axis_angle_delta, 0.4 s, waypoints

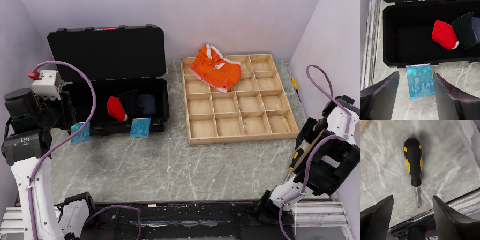R 208 -475 94, 9 -8 -99, -62 -79 1, 56. L 262 344 294, 87 0 -49, -1 -100 -1, 50. Camera -180 16 949, 52 -3 -85, -2 -100 2

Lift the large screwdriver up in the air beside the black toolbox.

right position: 0.2 -0.1 -0.5; rotation: -0.20 -0.50 0.85 1.8; gripper: 5.5
left position: 0.0 0.0 0.0; rotation: 0.93 0.33 0.16 0.1; gripper: 5.0
